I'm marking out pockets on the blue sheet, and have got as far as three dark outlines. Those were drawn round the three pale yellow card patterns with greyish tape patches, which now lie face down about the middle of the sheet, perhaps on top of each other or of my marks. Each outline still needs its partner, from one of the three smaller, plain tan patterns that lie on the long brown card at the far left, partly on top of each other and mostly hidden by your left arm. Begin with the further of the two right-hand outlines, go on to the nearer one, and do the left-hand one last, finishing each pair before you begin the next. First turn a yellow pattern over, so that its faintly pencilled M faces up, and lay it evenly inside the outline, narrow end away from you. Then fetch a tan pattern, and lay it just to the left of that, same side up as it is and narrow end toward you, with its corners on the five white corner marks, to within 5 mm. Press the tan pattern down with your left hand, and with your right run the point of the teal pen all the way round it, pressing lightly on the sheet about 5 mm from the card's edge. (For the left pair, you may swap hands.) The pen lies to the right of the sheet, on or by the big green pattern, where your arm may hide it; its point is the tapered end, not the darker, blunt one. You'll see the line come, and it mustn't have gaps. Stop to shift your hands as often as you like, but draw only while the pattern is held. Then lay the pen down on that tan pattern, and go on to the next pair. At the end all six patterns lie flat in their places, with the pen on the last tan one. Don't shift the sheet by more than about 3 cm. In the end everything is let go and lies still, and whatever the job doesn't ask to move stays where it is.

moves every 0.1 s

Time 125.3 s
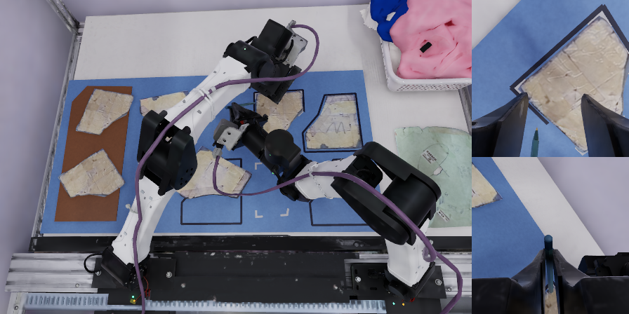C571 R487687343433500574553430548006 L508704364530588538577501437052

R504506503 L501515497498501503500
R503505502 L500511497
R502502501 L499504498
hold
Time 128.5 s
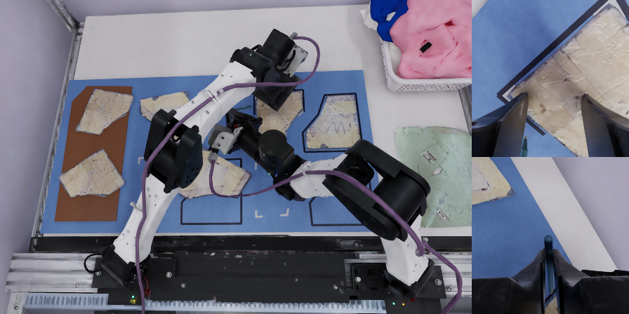C571 R484693343429505570546427551006 L508712362526591533576502436052

R510514500496498502494 L492528487492500505500
R513512495492498502494 L492528488492500505500
R518511488486495502494 L492528487492501505500
R522516480480493501494 L492528487492500505500
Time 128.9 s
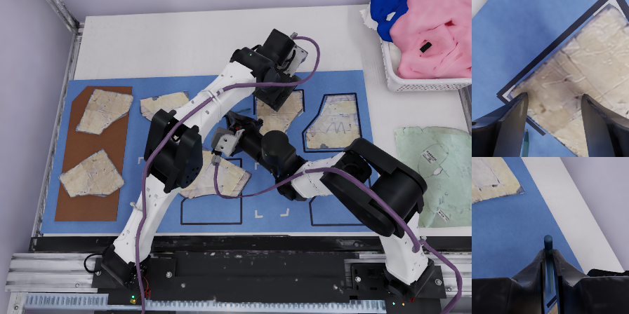C571 R484695341426506567543429555006 L508712362526591533576502436052

R522516475478492500494 L492528488492500505500
R519517472476492499494 L492527488493500505500
R516518471477492498494 L492527488493500505500
R515518470476493498494 L493527488493501505500
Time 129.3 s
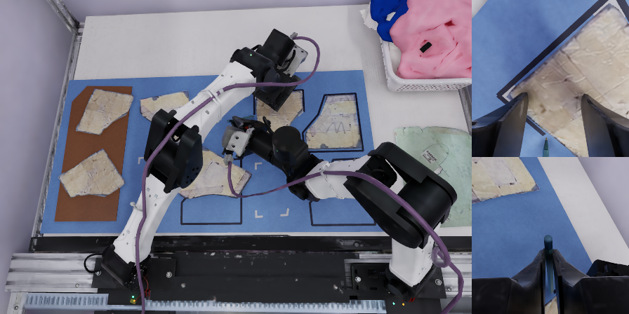C571 R488693336420513559539436566006 L508712362526591533576502436052

R516519471476494498495 L492527488493500505500
R516520471476496497495 L492527488493500505500
R511519468477497497494 L492527488493500505500
R507518465478497496495 L492527488493500505500
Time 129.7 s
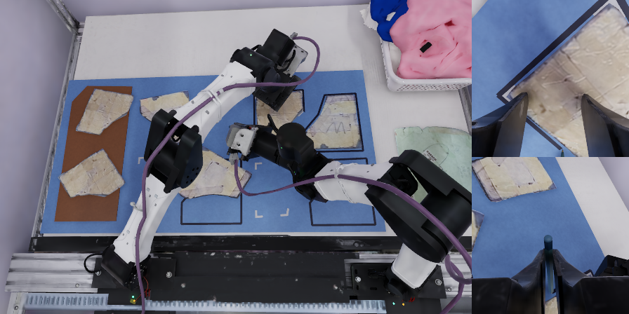C571 R489692331418520553535445576006 L508712362526591533576502436052

R508516469479502497495 L492527489493500505500
R511514473481506497494 L492527489493500505500
R511512474482508497495 L492527489493500505500
R512510476483509497494 L492527489493500505500
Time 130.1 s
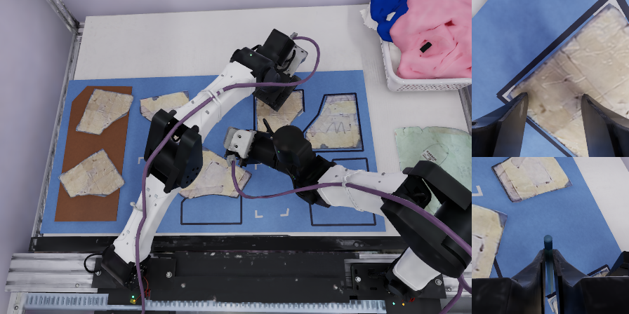C571 R488691325418526551535454581006 L508712362526591533576502436052

R522510488482509498494 L492527488493500505500
R532511499482509499494 L492526488493500505500
R538508511484510501495 L492527488493500505500
R540505518485511502494 L492527489493500505500
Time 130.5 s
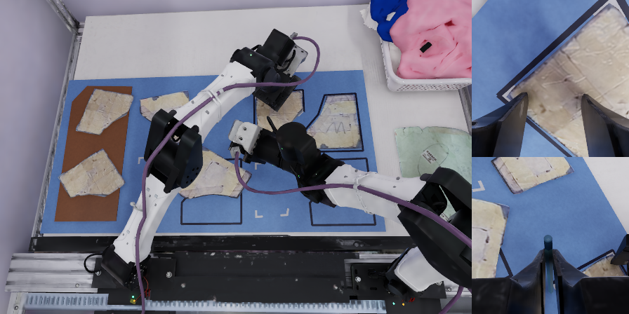C571 R492690326421531553541463583006 L508712362526591533576502436052

R538506511486509503494 L492527489493500505500
R537508503487507504495 L492527488493500505500
R535503498490504507494 L492527488493500505500
R535498495493503510494 L492527488493500505500
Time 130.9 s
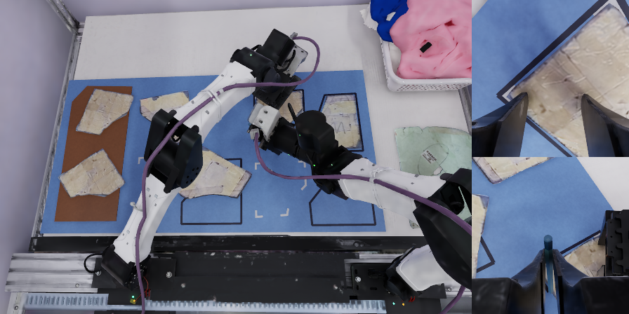C571 R501689330422531555547471583006 L508712362526591533576502436052

R537494494496501513494 L492526489493500505500
R537490494498499515494 L492527489493500505500
R540488494500498515494 L492527489493500505500
R540486493502497515494 L492527488493500505500
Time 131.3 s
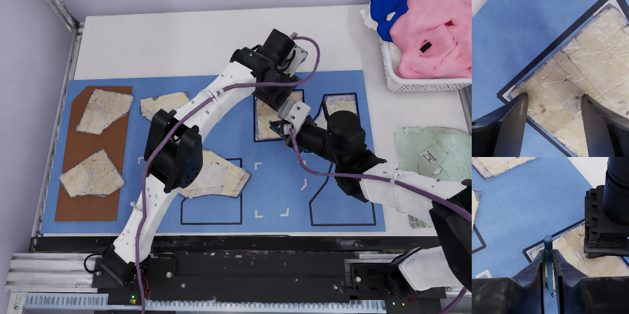C571 R513688330420523556551478583006 L508712362526591533576502436052

R530487502502497514494 L492527488493500505500
R520489512502498512494 L492527489493500505500
R511491516501498511494 L492527489493500505500
R507496516500497510494 L492527489493500505500
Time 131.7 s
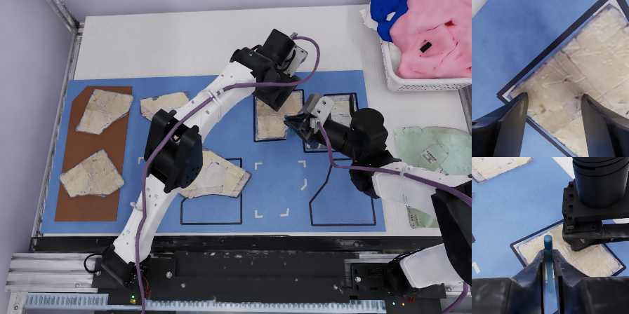C571 R520687334418515555552482583006 L508712362526591533576502436052

R509495517500498510494 L492527488493500505500
R512497516499499509494 L492527488493500505500
R515499516498500507494 L492527488493500505500
R517501515497500506494 L492527489493500505500
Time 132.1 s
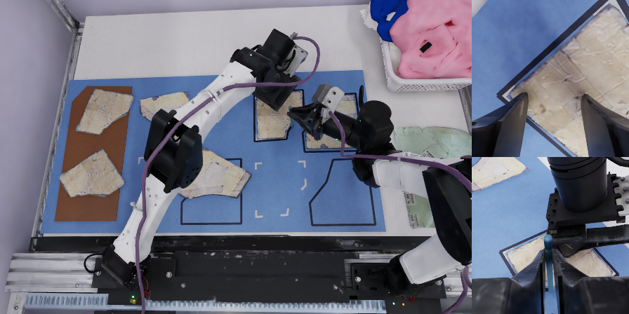C571 R523687339416509553552486584006 L508712362526591533576502436052

R519502516497501505494 L492527489493500505500
R521504516496501505494 L492527489493500505500
R522507515494502504494 L492527488493500505500
R523510515492503503495 L492527488493500505500
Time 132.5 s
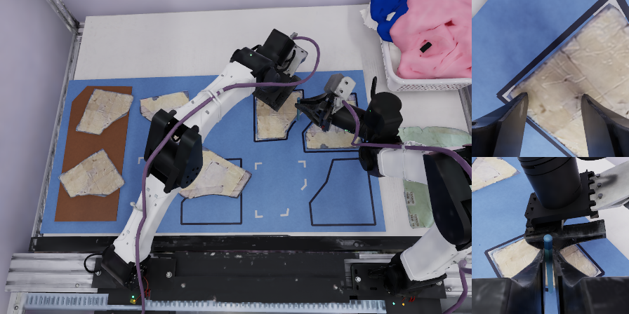C571 R528687345416506553553489584006 L508712362526591533576502436052

R522512515491503502495 L492527488493500505500
R521513515490503501495 L492527489493500505500
R521513515490504501495 L492527489493500505500
R521513515490504501495 L492527488493500505500
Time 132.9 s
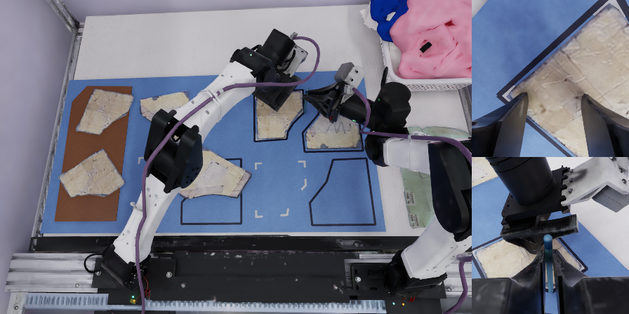C571 R533687351417506555554491583006 L508712362526591533576502436052

R518512514491505501495 L492527488493500505500
R514512515492506500495 L492527488493500505500
R506498505495503500495 L494521492495500504500
R501486498498500500495 L496516494496500503500
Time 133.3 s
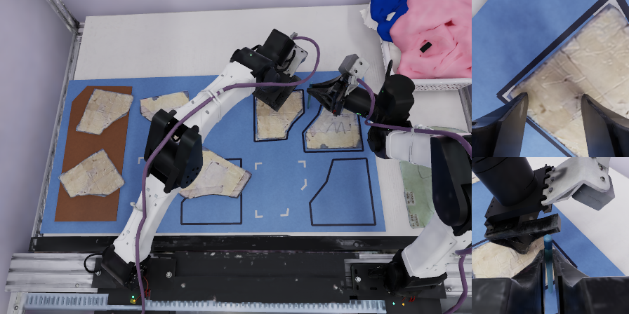C571 R535687354418507556556493583006 L508712362526591533576502436052

R499477494500498500495 L497512496497500502500
R499475493 L497511496497500502500
R506460491 L500494500501500499500
R514449488 L504476504504500497500
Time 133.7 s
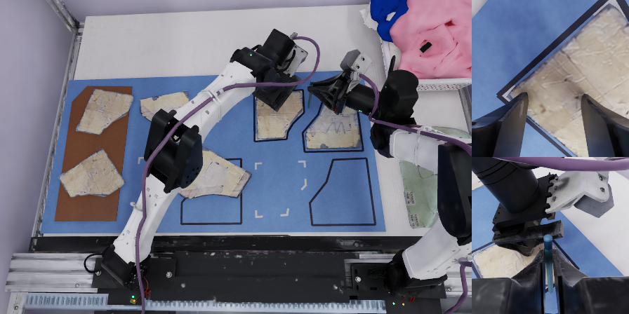C571 R535681353417508555554494584006 L508712362526591533576502436052

R514456490 L504476504504500497500
R512469493 L503477504504500497500
R507489496 L503477505504500497500
R504503496 L503478505504500497500
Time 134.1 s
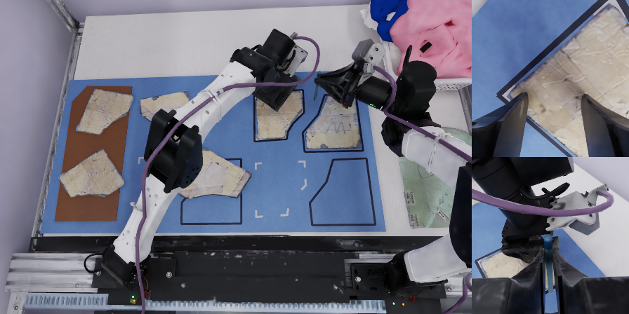C571 R537671351416506555554492584006 L508712362526591533576502436052

R505502497 L503478505504500497500
R505500498 L503478505504500497500
R505499498 L503478505504500497500
R504498499 L504479505504500497500
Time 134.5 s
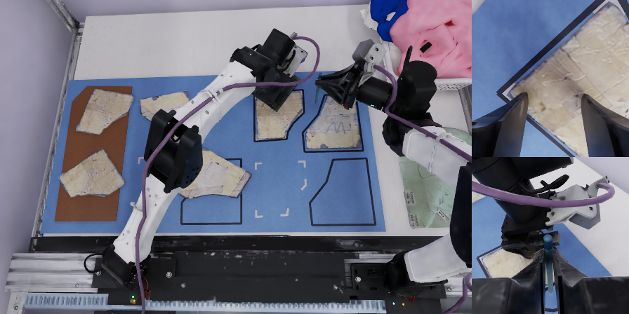C571 R538673351417507555554494584006 L507712362526591533576502436052

R502497498 L504480505505500496500
R500496498 L503482505504500497500
R500497498 L502487504503500497500
L502497502
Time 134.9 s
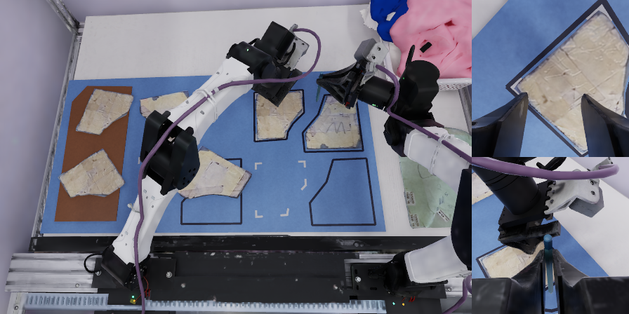C571 R538671351417507555555492583006 L508705363528589536577502436052

R500503499 L502506501
R500504499 L501509500
R500504499 L500509499
R500503499 L500509498
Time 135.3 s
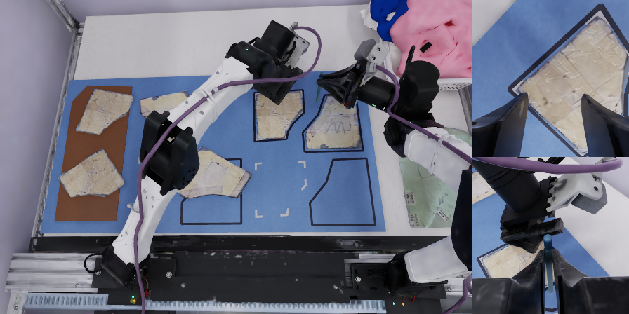C571 R538671351417507555554493584006 L509705364529588538577502436052

R500502500 L500509498
L500508498
L500507498
L500507498
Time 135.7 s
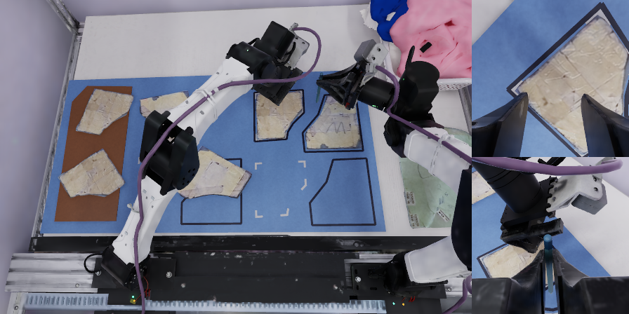C571 R538671351417507555554493584006 L509705364529588537577502436052

L500507498
L499505499
L500505499
L500504499
L500504499
R502495500495506501495 L500497500501500500500
R505490500490511503495 L500490501502500499500
R506489502484517504495 L500490501
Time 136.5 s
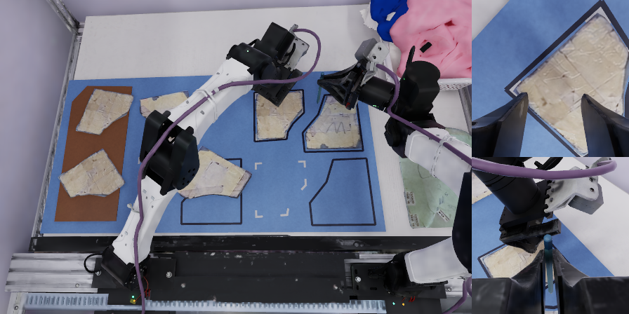C571 R539671351419508558558496582006 L509706363529588536576501436052

R505489503481520505495 L500489502
R504496505478522506495 L501488502
R503501507476523507495 L501488502
R504502509477524507495 L501488502
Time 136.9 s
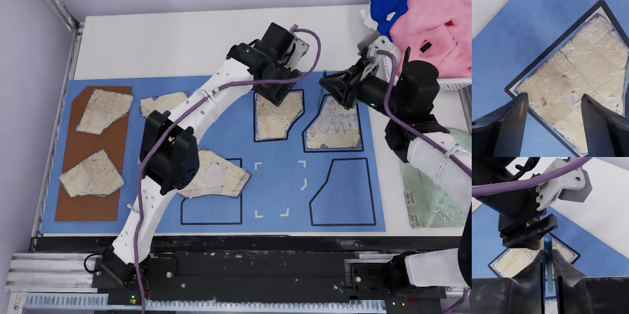C571 R540671350429518569571513570006 L509706363529588536576501436052

R505497511478525507495 L500488502
R504493512480525507495 L495483499504501500514
R504490512481525507495 L490477497506503502514
R505492512481525506495 L483470490509505504510
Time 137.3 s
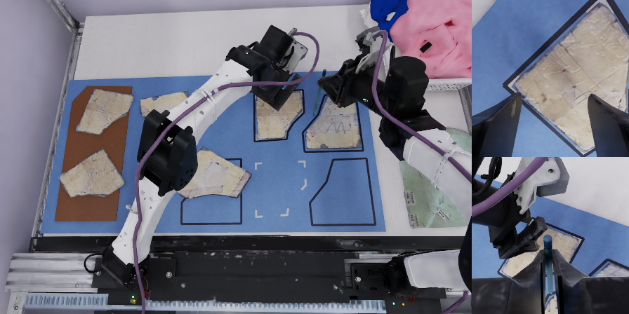C571 R539673352443530576582528550006 L507707361528589535575502434065

R505494511481525506495 L481461489513507505500
R505496510481525506495 L478456486516509507500
R504499510480525506495 L479454485519511508500
R504503509480526506495 L480459481519513509500
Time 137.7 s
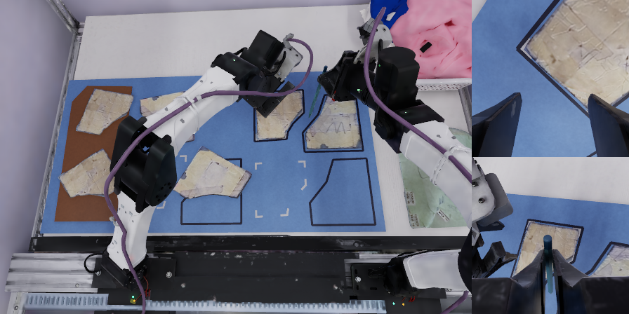C571 R539671353457542580588539527006 L499697355525588541568514428065

R504507510479526506495 L478463479519513510500
R504513509478526506495 L477465480520513511500
R505515508477525506495 L477465480520512511500
R505514508478525505495 L477465480520512511500
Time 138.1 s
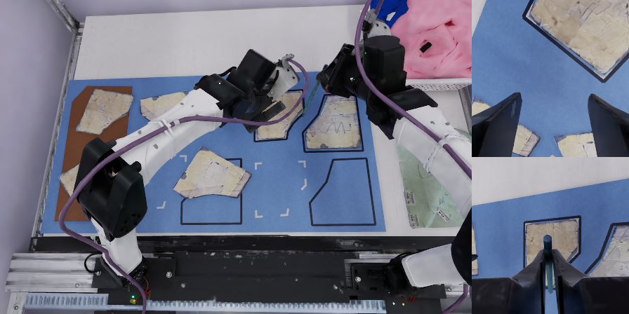C571 R539674356471556578589546500006 L492689346523584550555531423065

R504513507478525505495 L477465480520512511500
R503514506479525505495 L476466480520512512500
R502515504479525505495 L475467479520512512500
R503517503478525504495 L475468478520511512500
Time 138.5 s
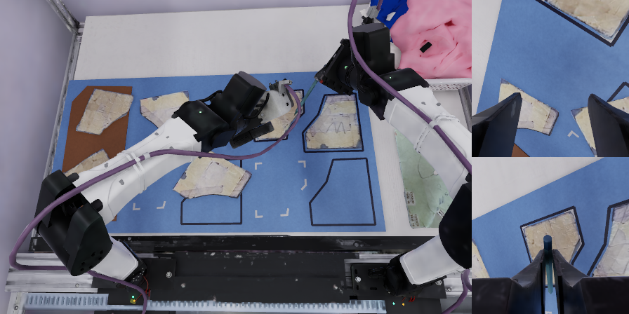C571 R539677358482569570583548473006 L485680337523577559540548422065

R503517503478525504495 L475469477519511513500
R503518503478525504495 L475469478519511513500
R503520501478525503495 L475470478519511513500
R503521499478525503495 L473472477519510513500
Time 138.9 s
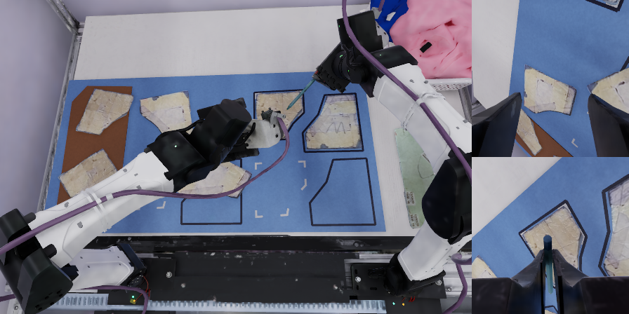C571 R539682361491581558573545448006 L479671328524570568524563426065

R503521499478525503495 L473472476518510513500
R503522498478525502495 L473472476518510513500
R503522498478525502495 L473473476518510513500
R504524497477525502495 L472475474518509514500
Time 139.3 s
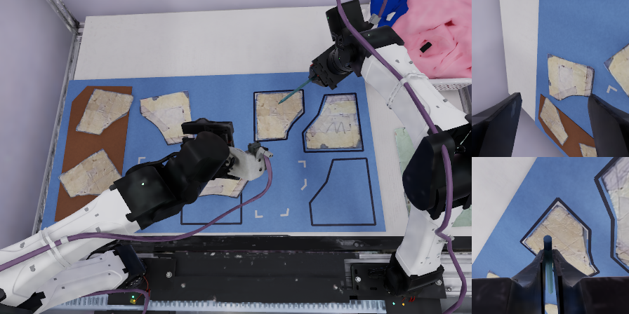C571 R538687363496590542558537427006 L473662319528560575508576436065

R505526495477524502495 L472476474517509515500
R504528493476524502495 L471477474516509516500
R504529492476523502495 L469480474515508517500
R505521491481518501495 L474489483511504515500
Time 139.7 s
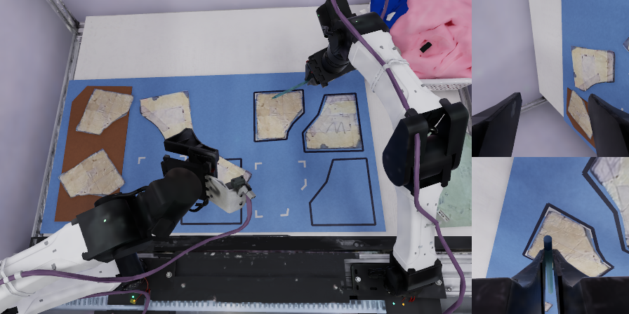C571 R537694366499597526542523412006 L467652309534549580494586450065

R506521490482517501495 L476492484510503515500
R505519489483516501495 L477495486509502515500
R504518493484515502495 L478495485509502514500
R504517492486512501495 L481495488507501511500
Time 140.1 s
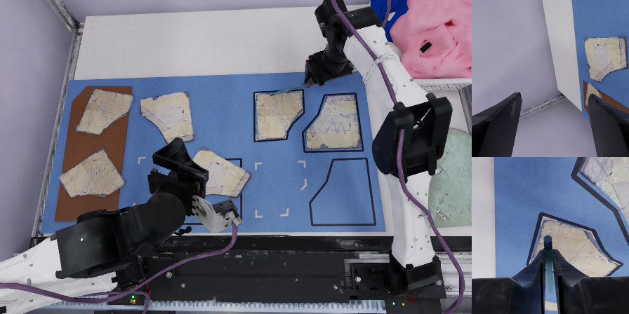C571 R537699367499599514530514406006 L463649304536545582484590458065

R504518489487510500495 L483497493506499510500
R504515489489509499495 L486500496504498510500
R503513492491508499495 L488501496504499509500
R503513493492507499495 L489501496504499508500
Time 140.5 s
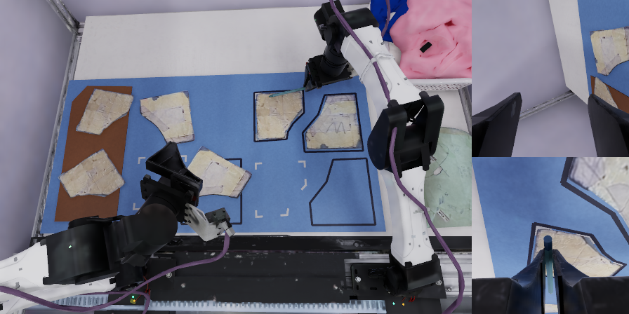C571 R537703366498600508524508403006 L461647301536543583480590462065

R504513494493506499495 L489500497504498507500
R504513494493506499495 L490500497503498507500
R504513494493506499495 L490500498503498507500
R504512494493505499495 L491500498503498507500
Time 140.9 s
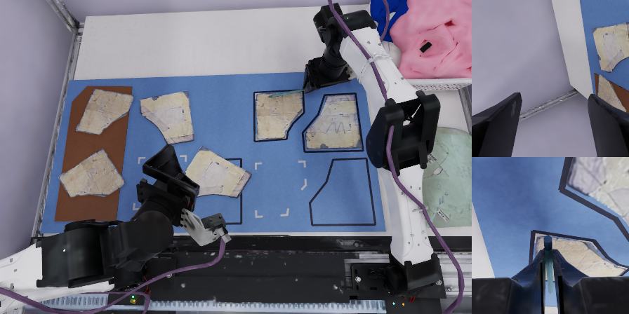C571 R537706366497600505521506402006 L460646300537542583477590464065

R504509494494504499495 L492499499503498505500
R504505494495504498495 L493500500502497505500
R504503494496503498494 L494501502502497504500
R504503494496503498495 L494501502502497504500
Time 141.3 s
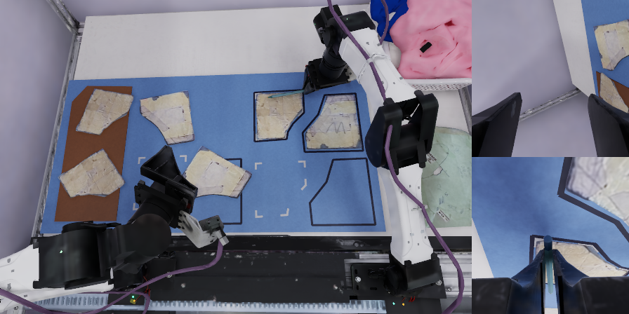C571 R537708366497600504520504402006 L460646299536542583476591465065

R504502494496503498495 L495501502502497504500
R504502494496502498495 L496501501501497504500
R504503496497502498495 L497502501501498503500
R503503497 L499502500
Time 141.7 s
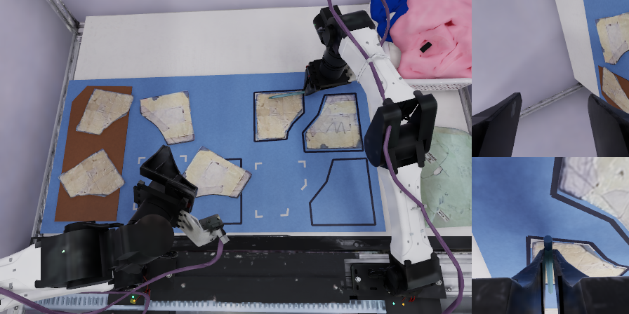C571 R537708365498600501518501402006 L459646300533542585473590466065

R503502498
R502501500
hold
R502500501
hold
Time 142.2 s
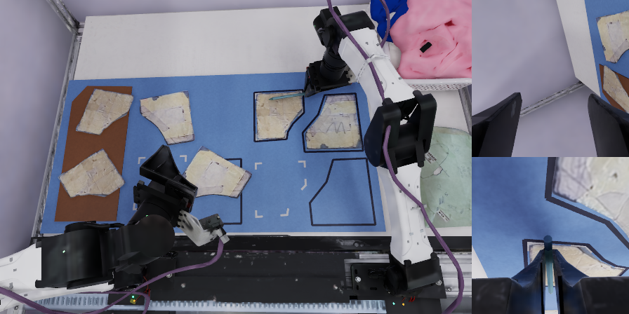C571 R538708364499600500517500401006 L458646300533541585473590467065

hold
hold
hold
hold
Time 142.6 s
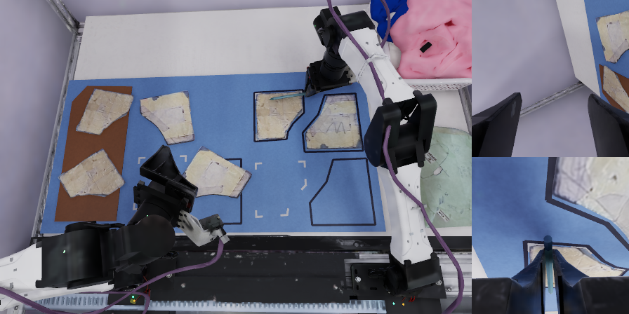C571 R538708365499600500517500401006 L458646300533541585473590466065

hold
R500504498499499500495
R500507497498499500495
R500509496498500500495
R501511496497500500495
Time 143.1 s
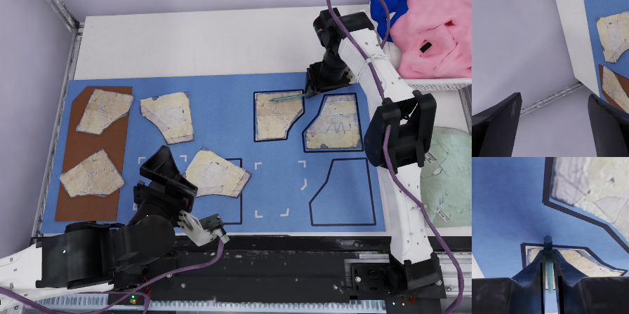C571 R538710364500600498517499401006 L458646300533541585473590466065

R501510496
R500505500
R499504500499499500523
R499504499499499500523
